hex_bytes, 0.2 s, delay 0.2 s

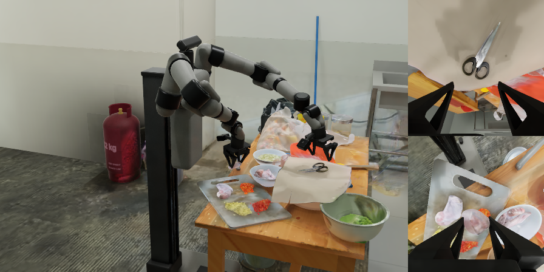R 134 754 1719, -4 99 15, 77 -6 63, 47. L 484 698 1680, 20 98 7, -55 5 83, 86. Base. Camera 865, 0 34 94, 100 0 0

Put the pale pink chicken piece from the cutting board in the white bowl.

73893C80C7E2738790889800800800800800800082800800800
